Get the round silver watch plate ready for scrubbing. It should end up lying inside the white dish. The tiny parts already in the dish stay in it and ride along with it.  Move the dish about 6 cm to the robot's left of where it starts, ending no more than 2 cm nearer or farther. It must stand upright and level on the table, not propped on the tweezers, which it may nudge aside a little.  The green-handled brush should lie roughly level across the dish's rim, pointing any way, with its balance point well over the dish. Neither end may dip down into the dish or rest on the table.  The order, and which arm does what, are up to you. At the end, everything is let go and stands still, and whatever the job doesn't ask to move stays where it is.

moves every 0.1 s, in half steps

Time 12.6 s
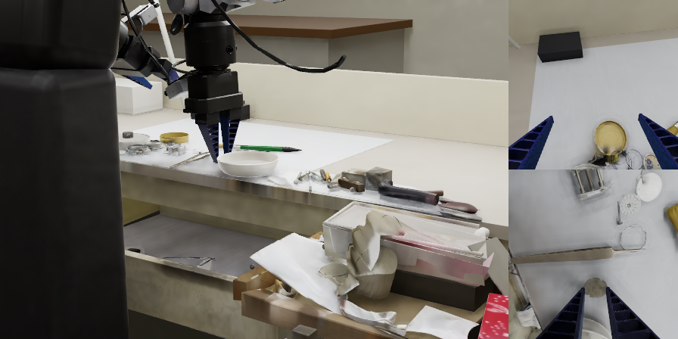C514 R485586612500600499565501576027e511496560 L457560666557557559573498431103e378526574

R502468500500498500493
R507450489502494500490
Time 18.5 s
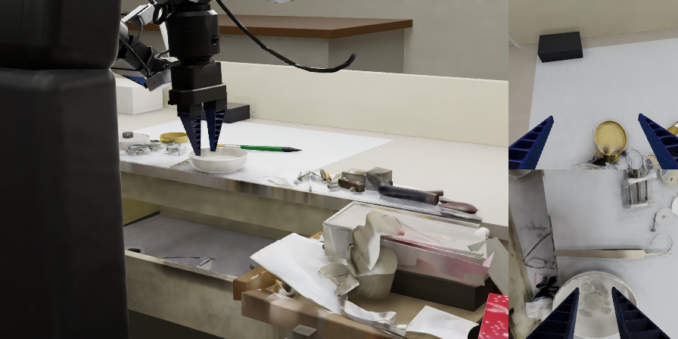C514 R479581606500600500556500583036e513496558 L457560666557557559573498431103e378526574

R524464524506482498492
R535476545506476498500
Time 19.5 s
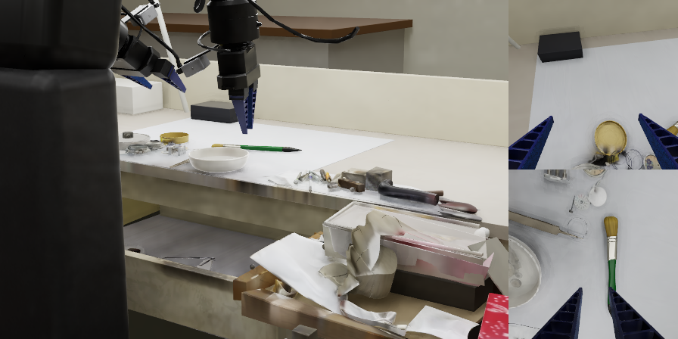C514 R497577630502600509524491597032e512488565 L457560666557557559573498431103e378526574

R527514536502492500500
R522514524
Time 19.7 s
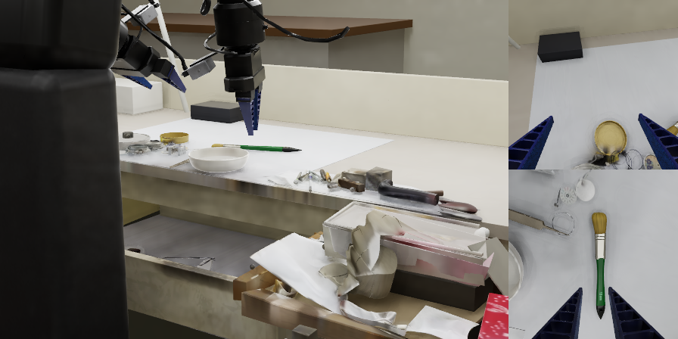C514 R500579634502600509521490597032e509488567 L457560666557557559573498431103e378526574

R513518513
R505522508e487494511
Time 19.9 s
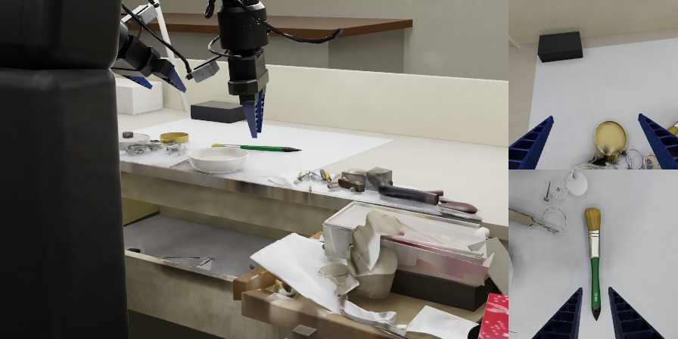C514 R500581635501600510522490597032e507488568 L457560666557557559573498431103e378526574

R502522502e491492509
R510516501
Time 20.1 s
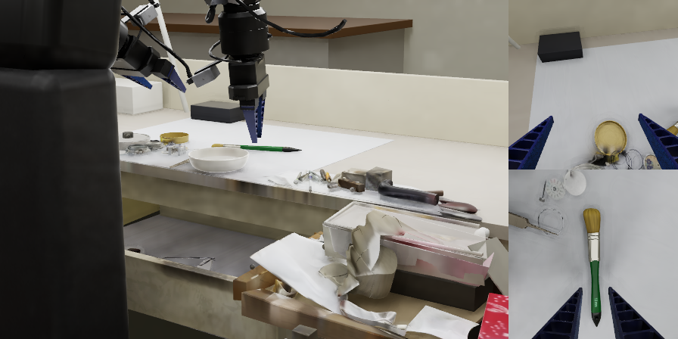C514 R501583635502600510522490597032e506487569 L457560666557557559573498431103e378526574

R504512502
R500512500
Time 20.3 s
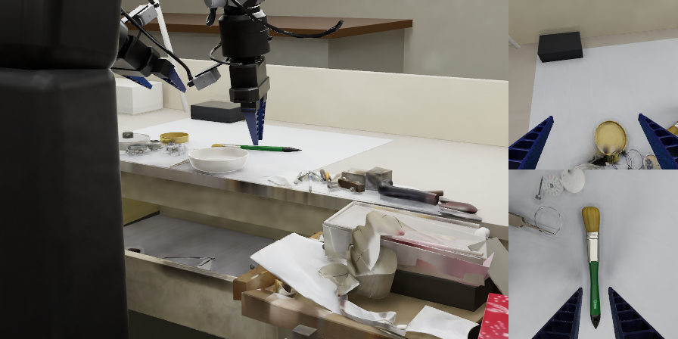C514 R501584636502600510522490597032e505487569 L457560666557557559573498431103e378526574

R500514498
R498518498
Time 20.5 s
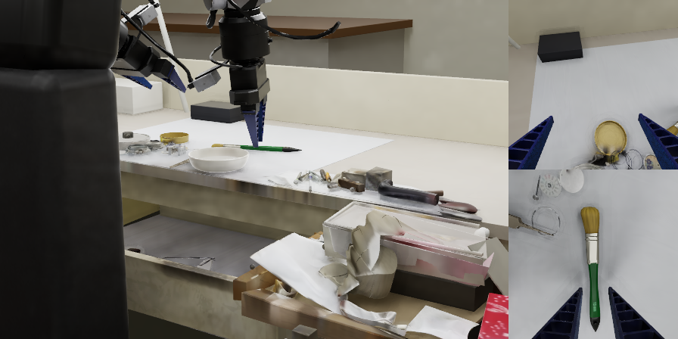C514 R501585636502599510522490597032e504488569 L457560666557557559573498431103e378526574

R500514496
R500508496e502494502
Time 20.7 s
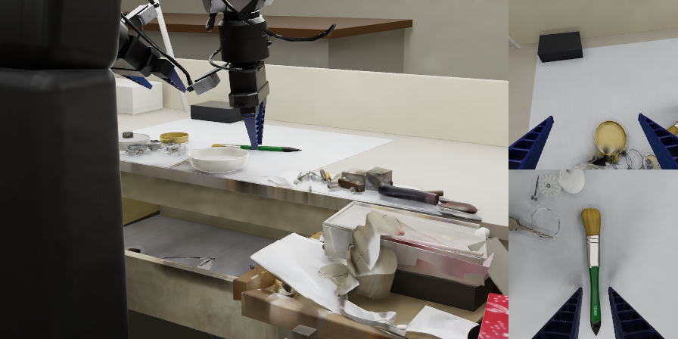C514 R501586635502600510522490597032e503488570 L457560666557557559573498431103e378526574

R502504498e506492502
R506500502
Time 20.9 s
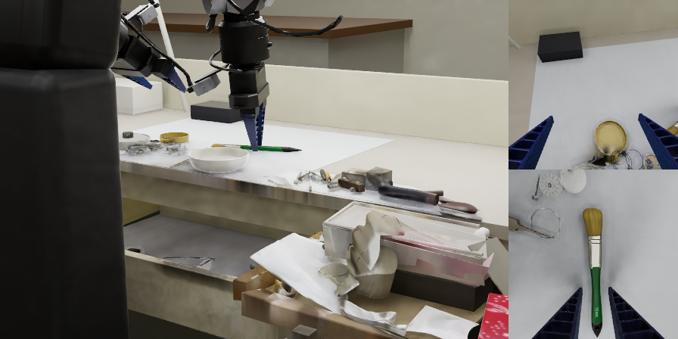C514 R501586635502600510522490597032e503487570 L457560666557557559573498431103e378526574

hold
hold
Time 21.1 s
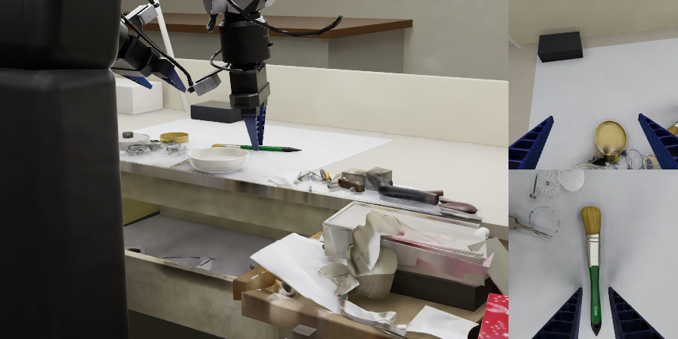C514 R501586636502600510522490597032e503487570 L457560666557557559573498431103e378526574

hold
hold
R500500498500498500494
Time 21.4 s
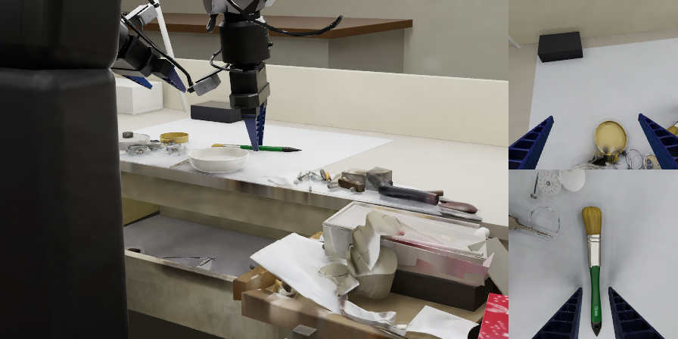C514 R501586635502600510522490597031e503487570 L457560666557557559573498431103e378526574

R500500500500498500494
R500502500500500500489
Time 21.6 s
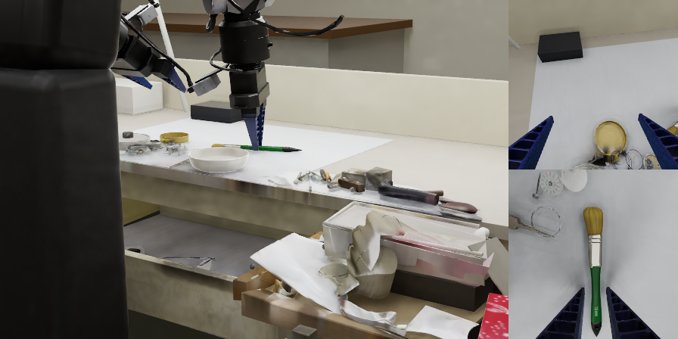C514 R501586635502600510521490597025e503487570 L457560666557557559573498431103e378526574

R500502500500500500489
R500502500500500500489
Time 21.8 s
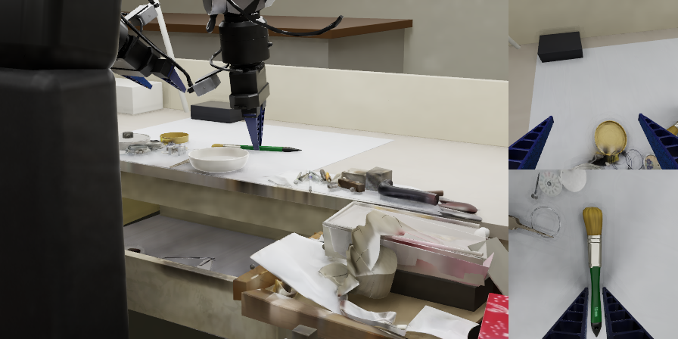C514 R501586635502600510521490597017e503487570 L457560666557557559573498431103e378526574

R500502500500500500490
R500502500500500500492
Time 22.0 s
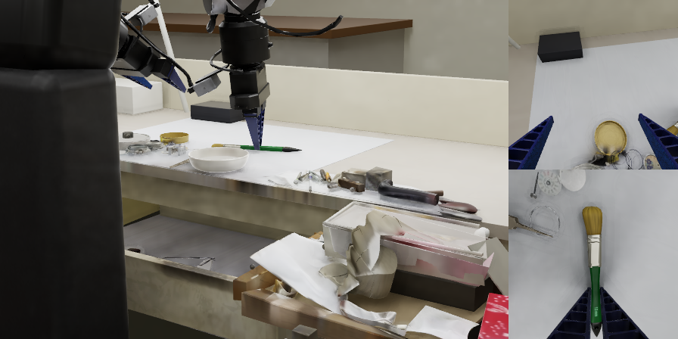C514 R501586635502600510521490597012e503487570 L457560666557557559573498431103e378526574

R500500500500500500493
R500486500500500500495e516484503
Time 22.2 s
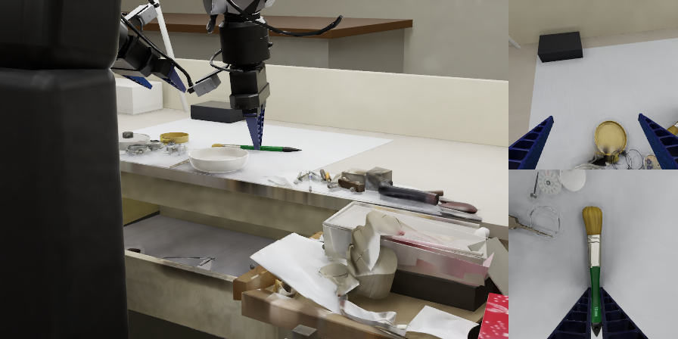C514 R501586635501600509522491597012e504487570 L457560666557557559573498431103e378526574

R500472500500500500495
R502450494502498498504
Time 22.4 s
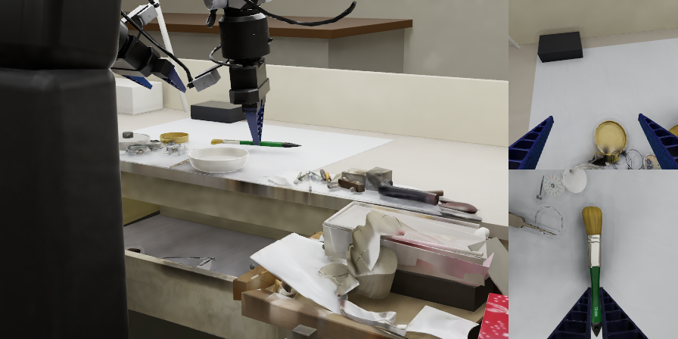C514 R501583635502600509522490597012e507484570 L457560666557557559573498431103e378526574

R493438484
R481458463
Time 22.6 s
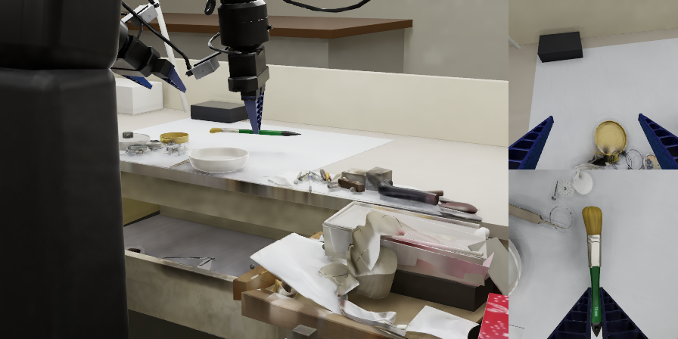C514 R500577632502599510522490597012e513481568 L457560666557557559573498431103e378526574

R470482446
R469494440
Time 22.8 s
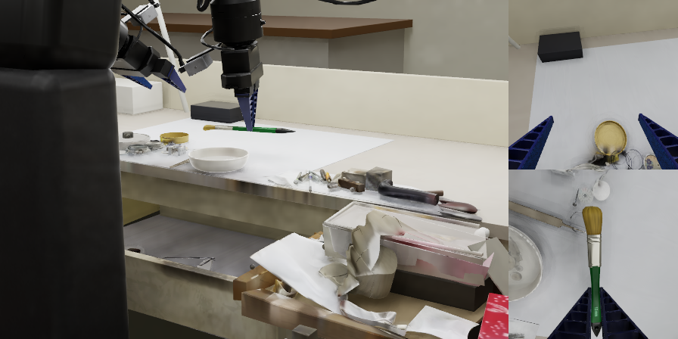C514 R497576626502599510522490597012e518480565 L457560666557557559573498431103e378526574

R469498440
R471498436
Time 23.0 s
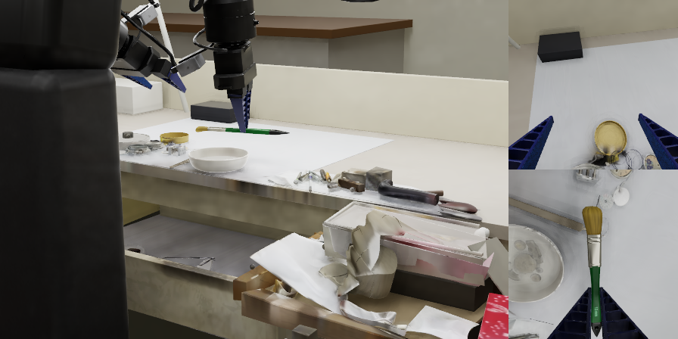C514 R494576620502599510522490597012e521479563 L457560666557557559573498431103e378526574

R471500434
R471500440
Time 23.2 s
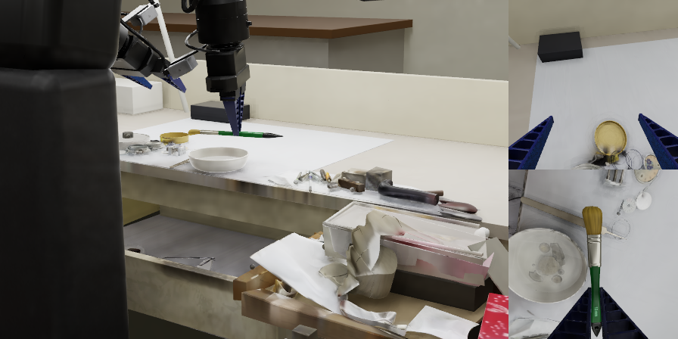C514 R491576614502599510522490597012e524479561 L457560666557557559573498431103e378526574

R476500448
R481500455
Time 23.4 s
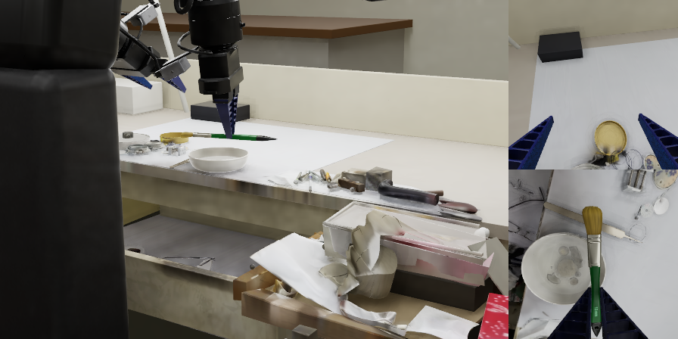C514 R489576609502599510521490597012e525480559 L457560666557557559573498431103e378526574

R485500465
R493500480
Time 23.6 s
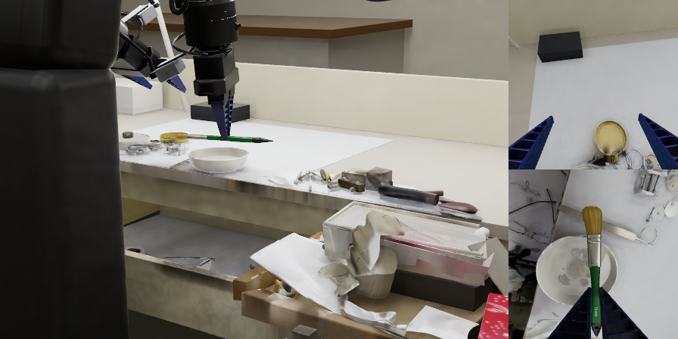C514 R487576606502600510521490597012e526480558 L457560666557557559573498431103e378526574

R495504486
R497506486
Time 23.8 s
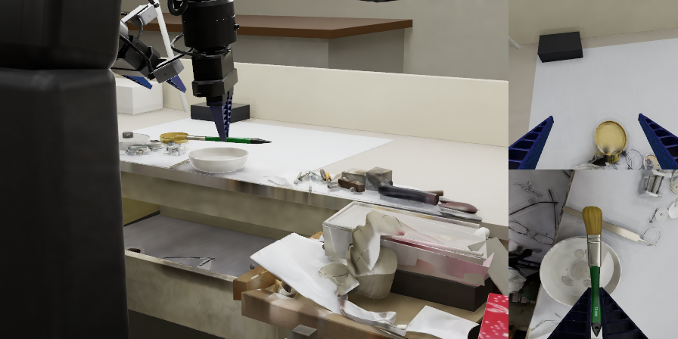C514 R487576605502599510521490597012e526480558 L457560666557557559573498431103e378526574

R495508482
R497508486
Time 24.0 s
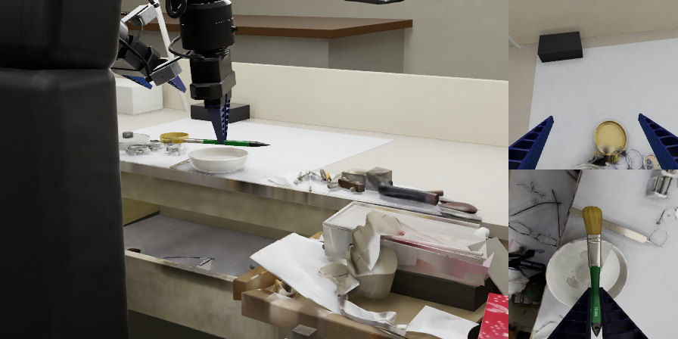C514 R486577603502599510521490597012e527481557 L457560666557557559573498431103e378526574

R499504492
R502506498
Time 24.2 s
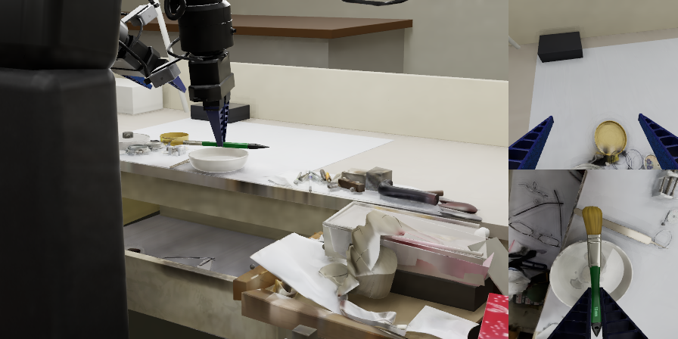C514 R486578602502600510521490597012e527481557 L457560666557557559573498431103e378526574

R502510500
R500516498
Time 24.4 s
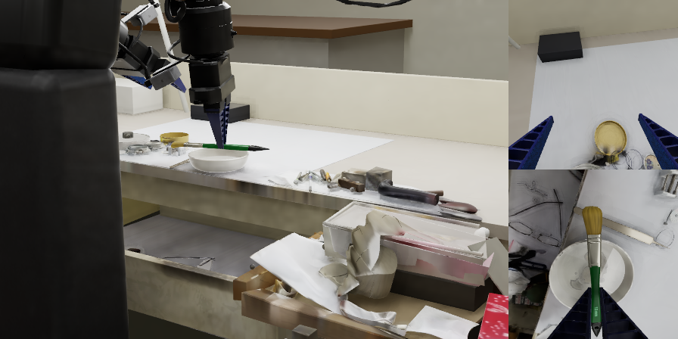C514 R486579602502599510521490597012e526482557 L457560666557557559573498431103e378526574

R500512500
R502504500
